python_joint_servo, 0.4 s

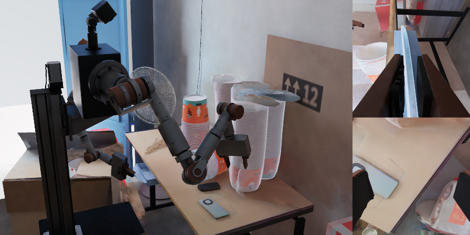R joints -79 53 103 -119 41 114 -20, 465 -442 233, 31 2 -95, 62 -76 18, 72. L joints -55 -94 116 -62 34 -48 87, 141 126 -34, 50 -86 -15, -9 12 -99, 9. Camera -334 -1717 992, 35 87 -34, 93 -37 0
right.servo_j([-1.377, 0.924, 1.800, -2.083, 0.714, 1.988, -0.353])
right.gripper.move(0.072)
left.servo_j([-0.952, -1.646, 2.022, -1.081, 0.593, -0.841, 1.524])
left.gripper.move(0.009)

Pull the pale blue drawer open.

right.servo_j([-1.379, 0.927, 1.797, -2.088, 0.711, 1.990, -0.348])
left.servo_j([-0.931, -1.651, 2.022, -1.077, 0.597, -0.856, 1.545])
left.gripper.move(0.004)
